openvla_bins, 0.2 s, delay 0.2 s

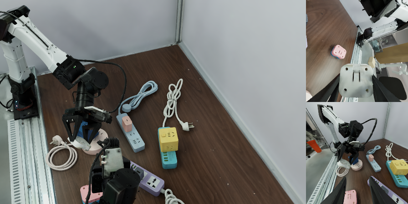R -123 149 794, -27 -54 79, 96 -6 29, 50. L -223 116 904, -2 93 -36, -49 -33 -81, 65. Camera 896, 0 -69 -73

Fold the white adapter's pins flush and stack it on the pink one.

140 137 122 114 145 146 142 128 136 130 142 148 117 64
